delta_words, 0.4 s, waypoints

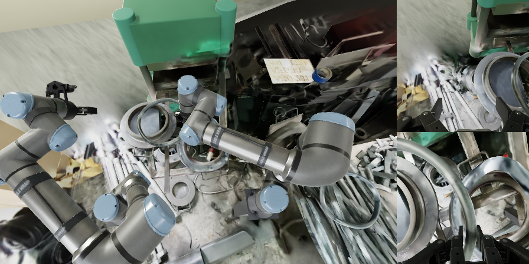R -68 806 461, -6 100 2, 96 6 -26, 25. L -513 655 440, -3 87 49, 100 1 5, 87. Camera 1090, -2 89 46, 100 2 0

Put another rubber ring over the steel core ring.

R left 123 down 8 away 16 cw 12 tipleft 2 close 25 L open 1
